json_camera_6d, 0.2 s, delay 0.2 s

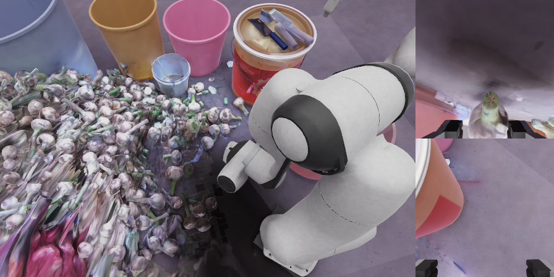R 483 -512 839, -6 34 94, 60 -74 31, 78. L 203 48 916, 51 -36 78, -84 -39 37, 39. Camera 900, -1 -43 -90
{"right": {"position": [0.483, -0.512, 0.839], "rotation": [-0.797, -0.582, 0.160, 0.600, -0.736, 0.312], "gripper": 0.078}, "left": {"position": [0.203, 0.048, 0.916], "rotation": [-0.170, 0.852, 0.496, -0.844, -0.386, 0.373], "gripper": 0.039}}

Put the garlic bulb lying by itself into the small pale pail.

{"right": {"position": [0.483, -0.512, 0.839], "rotation": [-0.797, -0.582, 0.160, 0.600, -0.736, 0.312], "gripper": 0.078}, "left": {"position": [0.210, 0.048, 0.948], "rotation": [-0.179, 0.857, 0.483, -0.835, -0.392, 0.386], "gripper": 0.041}}
